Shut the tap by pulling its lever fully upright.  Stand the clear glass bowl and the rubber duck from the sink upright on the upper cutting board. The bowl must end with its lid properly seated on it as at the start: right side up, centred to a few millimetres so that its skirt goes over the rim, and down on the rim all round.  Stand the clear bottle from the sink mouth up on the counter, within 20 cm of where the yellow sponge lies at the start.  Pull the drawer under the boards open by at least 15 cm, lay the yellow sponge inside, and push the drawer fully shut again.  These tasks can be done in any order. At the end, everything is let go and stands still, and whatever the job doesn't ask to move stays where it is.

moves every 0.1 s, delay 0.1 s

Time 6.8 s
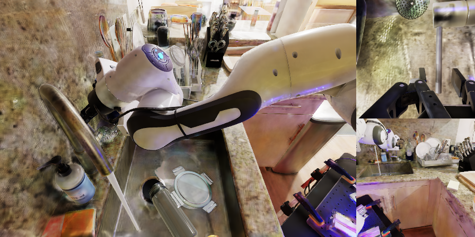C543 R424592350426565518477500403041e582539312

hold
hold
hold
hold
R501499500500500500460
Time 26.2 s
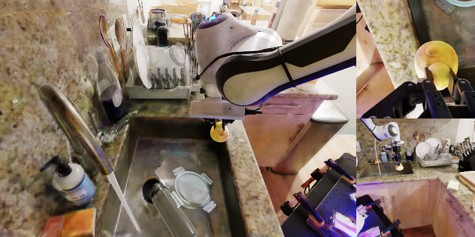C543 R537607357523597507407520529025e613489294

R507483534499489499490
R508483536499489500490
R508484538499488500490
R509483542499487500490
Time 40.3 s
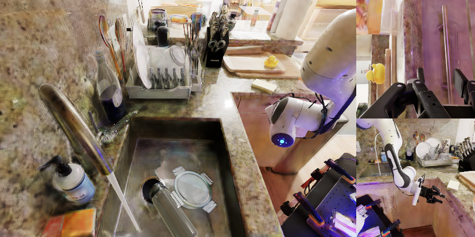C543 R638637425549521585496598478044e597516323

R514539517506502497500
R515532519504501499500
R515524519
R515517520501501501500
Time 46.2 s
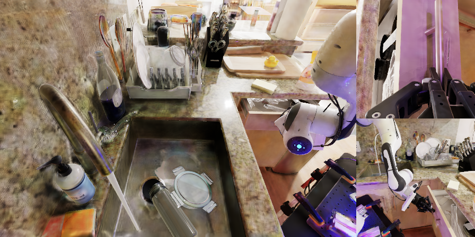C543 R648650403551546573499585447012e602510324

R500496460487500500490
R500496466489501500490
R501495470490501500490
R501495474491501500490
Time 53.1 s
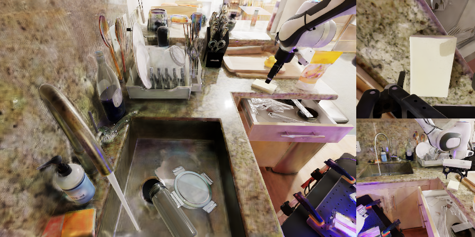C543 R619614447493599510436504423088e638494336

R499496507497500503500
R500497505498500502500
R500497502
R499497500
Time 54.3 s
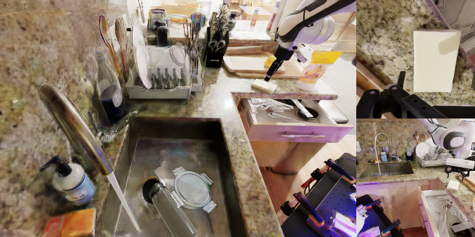C543 R619613449491599508436500423088e639496339

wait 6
R500511500
R498523501
R498533501
R498540503
R499538506
R499532507
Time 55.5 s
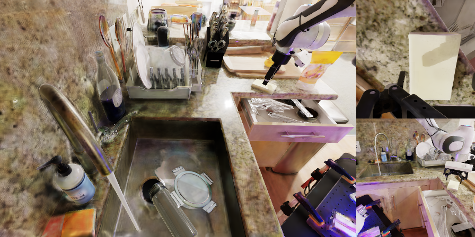C543 R618620448490599506436498423088e638497341

R499521508
R499512508
R500507508502499500460
R500505508502499500460
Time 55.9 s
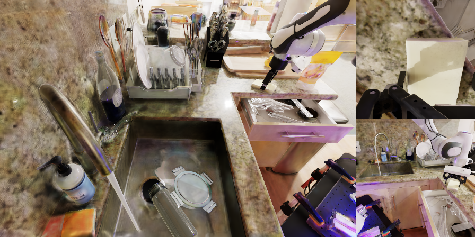C543 R618625448491599506436498423087e637500343

R500505508502500500460
R500505508502500500460
R499505507502500500460
R499505506502500500460
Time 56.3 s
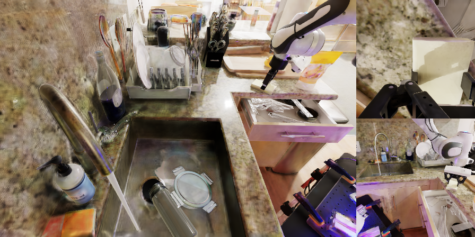C543 R618625449490599506436499423060e638500343

R500505504501500500460
R500503502500500500460
R500502502
R500502501
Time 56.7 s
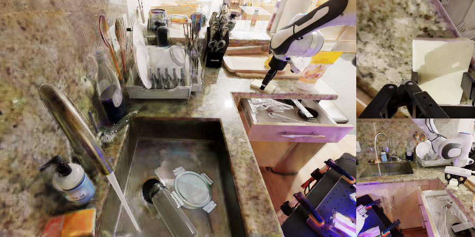C543 R618626450490599507436499423060e637501344

hold
hold
R501491499
R501481499
R501467499
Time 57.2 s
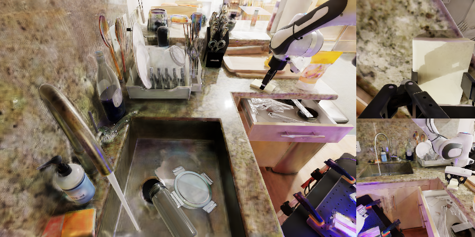C543 R617625451490599508436500423060e637501344

R501454497
R502458493
R504466490
R506477488
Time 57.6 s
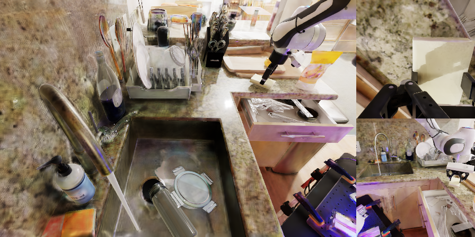C543 R616619453488599509437500423060e638499343

R507485488498501497490
R507489488498501497490
R506490489498501497490
R503492490
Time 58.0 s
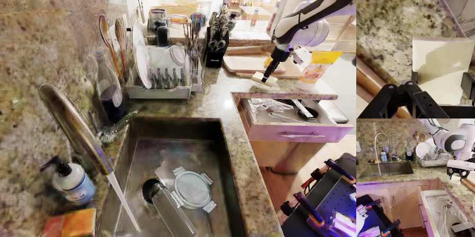C543 R617616452489599508437499423060e639498341

R501495492
R500498495
R499500497
hold
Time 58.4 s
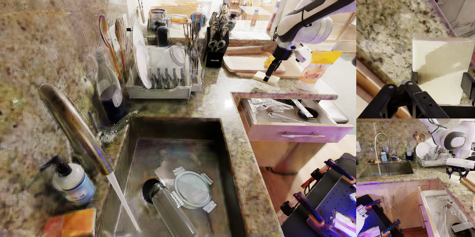C543 R618613450491599507436499423060e639496340

R500502502
R500501503
R500501503
R500501503
R500501503
R500501503
R500501503
R500501503
R499499489501508500490
R499498475501516500490
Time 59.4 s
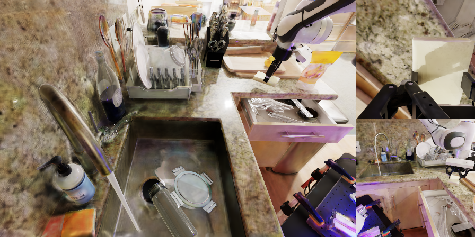C543 R618614449491599507436499424060e639495339

R499499460502522500490
R499499449502525500490
R500501443501527501490
R501503441501527501490
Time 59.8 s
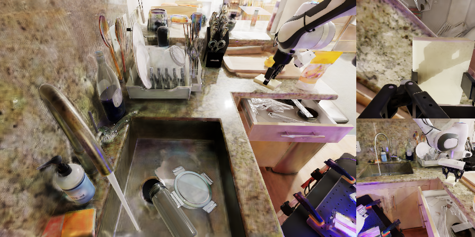C543 R617615440494599510419501441060e638491333

R503507442502527501490
R505510443502528501490
R506515446502528502490
R507519450502528502490
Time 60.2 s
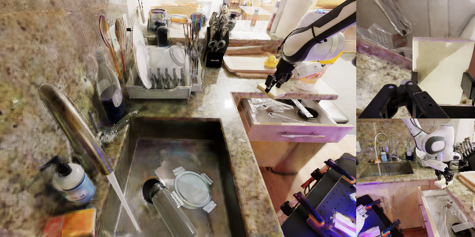C543 R617618428497599513407502463060e638487326

R511526460503527502490
R513532469503527502490
R513539479503522502490
R512544488502517502490
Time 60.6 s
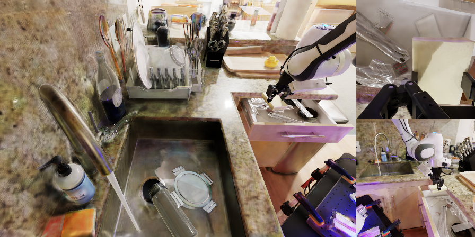C543 R619627417499599516401501489060e637486323

R509544495501513501490
R505547501500508501490
R503546504500505501490
R501543507500503501490
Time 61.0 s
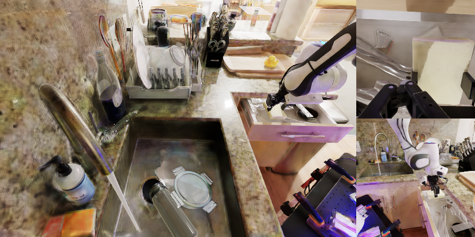C543 R622640413501598517400501501060e633491329

R501538509
R500530510
R500525510
R499521509
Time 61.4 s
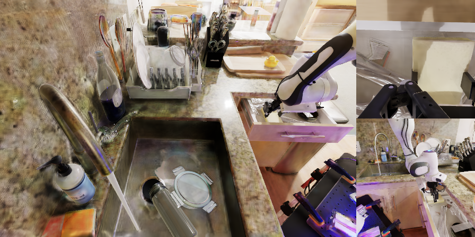C543 R622648414502598517400501502060e631496335

R499518508
R499516507
R499515507
R499515507
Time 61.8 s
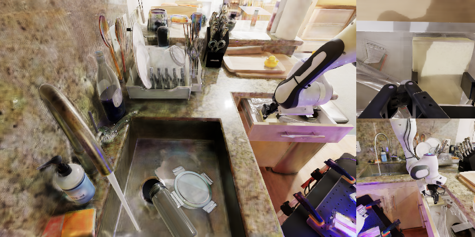C543 R622653414502598517400501502060e630499338

R499515506
R499514506
R500511506
R500508505
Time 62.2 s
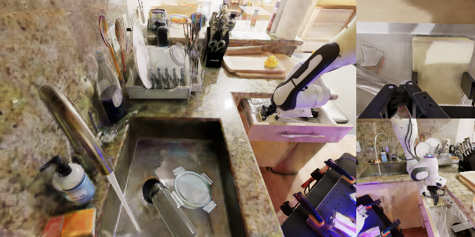C543 R622655415502598517400502502060e630501340

R500506505
R499505504
R499504504
R499504504
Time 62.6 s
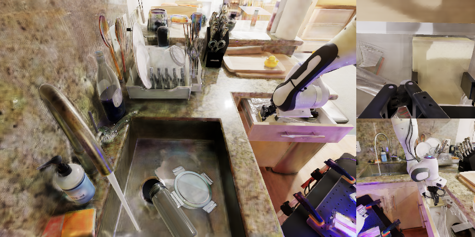C543 R622656415502598517400501502060e630501341

R500504504
R500503503
R500503502
hold
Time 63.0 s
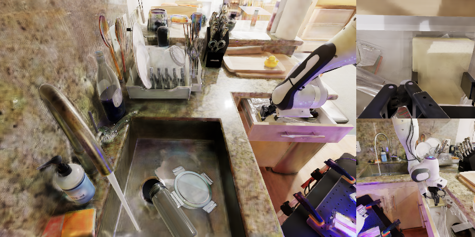C543 R622656416501598517400500502060e630502342

hold
hold
hold
R500500499500500500521
R500500499500500500521
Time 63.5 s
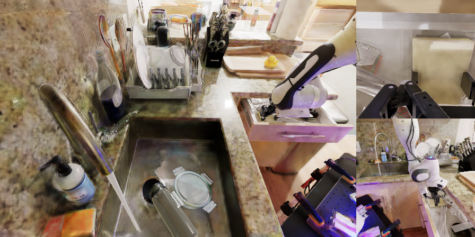C543 R622657416500598517400500502060e630502342

R500500499500500500521
R500500499500500500514
R500498500500501500505
R500497501
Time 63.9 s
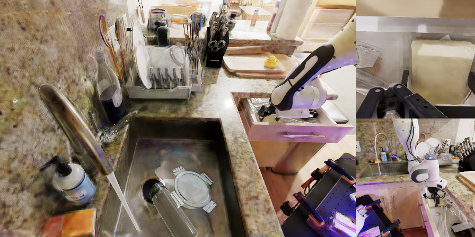C543 R622657416501599517400500502081e630503342

R500497501
R500498500
R501498499
R501498499
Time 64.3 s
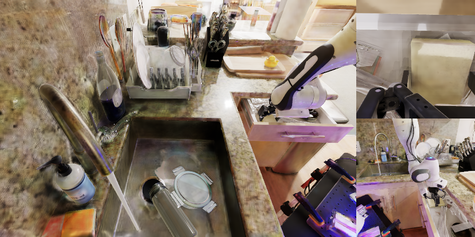C543 R622657416501598517400500502081e630502341

R501498499
R501498499
R501481495
R500463491
R500444481500501500487
R499430468500502500487
R500426454502505500476
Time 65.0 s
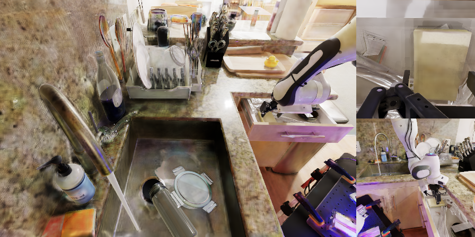C543 R623647417502598520400501504068e630496334

R502429445503508499486
R501450449501507500487
R496465445500507501469
R493474446500507501473
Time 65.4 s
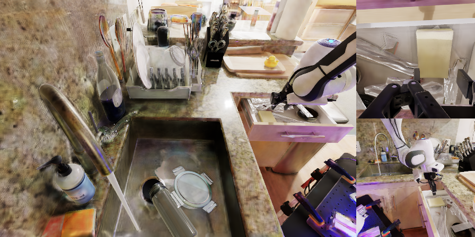C543 R623630409505597524401502510053e634485318

R492477446501507500476
R484487443502507501460
R479497442502508502468e554487486
R475504442502508502476
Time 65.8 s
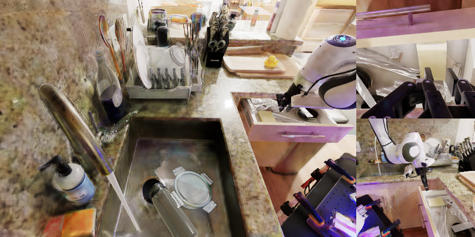C543 R619623395509596528402504518015e644479308

R482504457501506502486
R483510464502506501495
R484517469503506500500
R482524466505507499500
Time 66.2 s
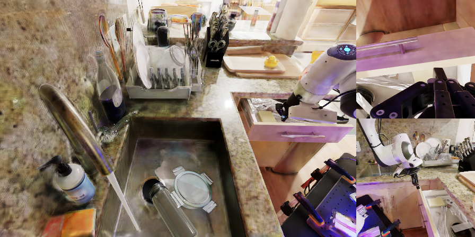C543 R614625384508595529403501524000e649477307

R486535472505507498500
R493545481506507497500
R500552489506507496500
R506557500507506495500
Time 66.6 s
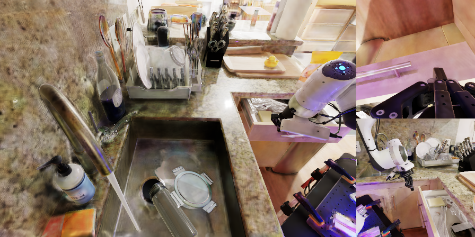C543 R608635375510594531406498534000e633482305

R508558508507505495500
R509559516507504495500
R507545516506502495500
R505545520505500495500
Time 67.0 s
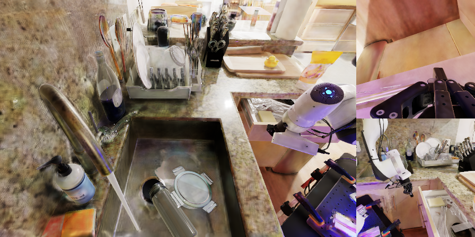C543 R611649376514593535408498540000e607496304

R502544523503499497500
R500536519
R502527524
R502517528500500499500
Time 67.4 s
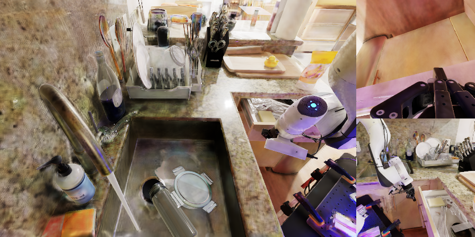C543 R611658381516591538408500540000e593510305

R501510538503499499500
R499506545506498498500
R500506540506497497500
R500506547509497496500
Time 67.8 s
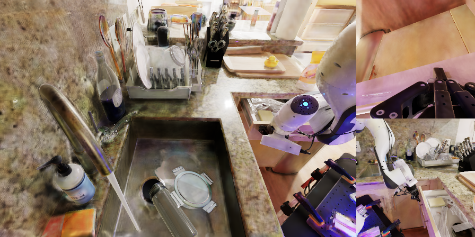C543 R611659390517589541409499541000e591516308

R501505553510496495500
R501504551510496495500
R501504554511495494500
R501504556512494494500
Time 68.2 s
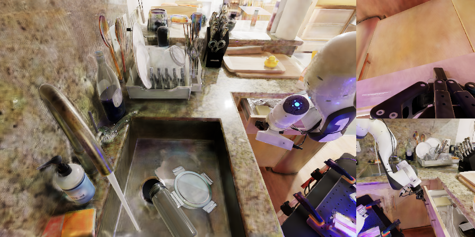C543 R612659402520585549409498540000e587524309

R501503551510494494500
R501503553511494493500e486546503
R500503555512494493500
R500503550510495494500
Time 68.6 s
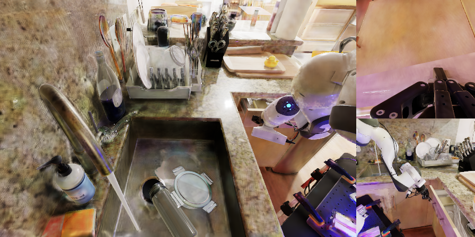C543 R612659413522580556408498539000e583533309

R500503552510495493500
R500502552510495493500
R500502551510495494500
R501502548507496495500
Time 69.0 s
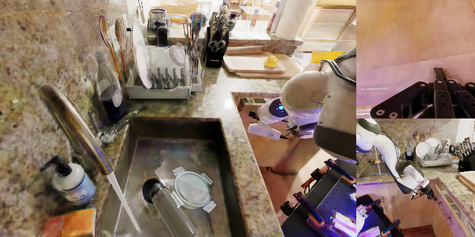C543 R612659425524573564407498537000e581543310

R501503543505496496500
R501503538503497497500
R501503533501498497500
R501503528501498497500
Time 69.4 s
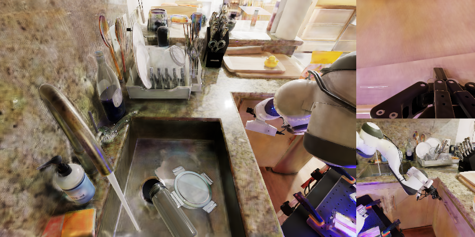C543 R612660435524569569406498535000e581550313

R501503522500498497500
R501503518500498497500
R501503517499498497500
R501504517499498497500
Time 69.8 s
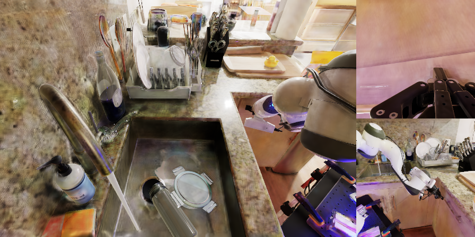C543 R612659439524568569406497535000e582550316

R501504517499498497500
R501504515499498497500
R502504511499498497500
R502504509498498497500
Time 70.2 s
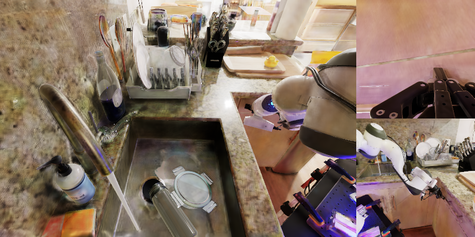C543 R612659442524568570406497535000e583551318

R502505507498498497500
R502505506498498497500
R502505506498498497500
R502504506499499498500
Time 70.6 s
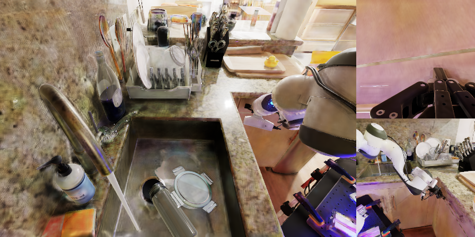C543 R612659443524568570406498534000e583551319

R502504506
R501503506
R501502506
R501501506
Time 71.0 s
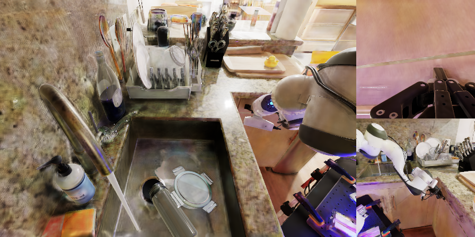C543 R612660443524568569406499534000e583551319

R501500506
R501499506
R501499506
R501498506
R501498506
R501498506
R501498506
R500494491
R500489477
R500487469
R498470453499499499500
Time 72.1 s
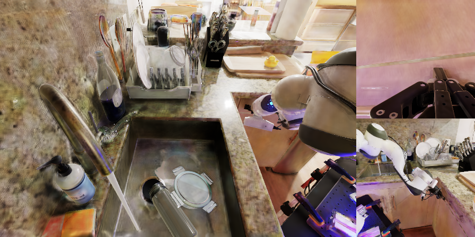C543 R612660442524568569406500533000e583550318

R496455440497499499500
R494439435493499498500
R497450444493500499500
R499446443489499499500
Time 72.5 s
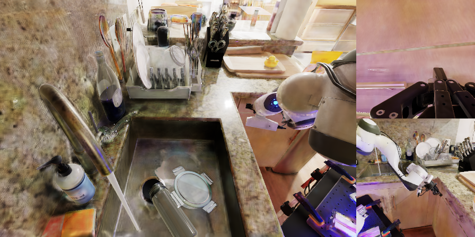C543 R609649434525567570405503530000e581542309

R498446441485498498500
R495440436482496496500
R494456442484497499500
R479461432482496501500e583394486
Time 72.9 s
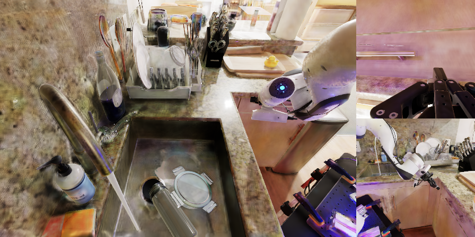C543 R609633427529569566405513528000e590517304

R469465424480495501500e593405484
R476480431483496500514
R474490429483496501513
R475499431483496500510
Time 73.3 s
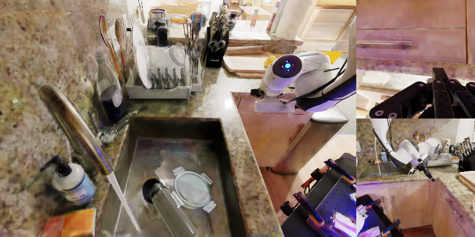C543 R601618416528576559404518522012e610493301

R473501431483496499500
R477504440485496500500
R475505440485496500513
R474507440485495499513
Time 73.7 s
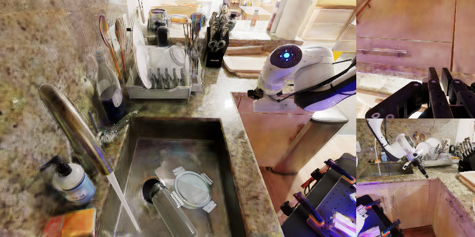C543 R593615406527581552404521517015e621485300

R470508437485495498510
R474508445487496498500
R472508447488495498500
R471509447488495498500
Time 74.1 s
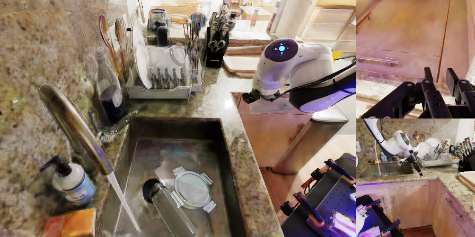C543 R585614397526585546404524511026e625483300

R468509445487494497500
R475510451489495498500
R474511451489495497513
R473512450488495497513
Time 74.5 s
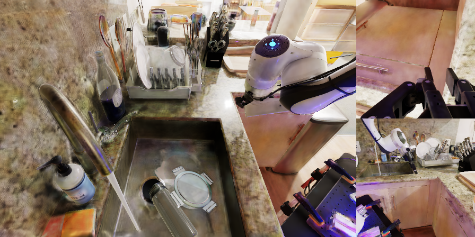C543 R575613388525589539403526504028e626482298

R470513446487495497510
R476513454489496497500
R476515455490495497512
R475517456490495496513
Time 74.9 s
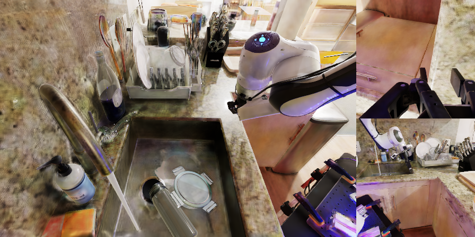C543 R565613378524592532403526497039e624483297

R471519453489494496512
R477519460491496496500
R477521460491495495512
R476522459490495495513
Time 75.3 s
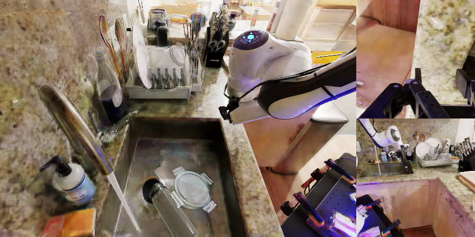C543 R557613370523594526404526490052e622484296

R473523455489495495510
R478522460491496496500
R478523459491495496500e479513497
R477524458490495496500
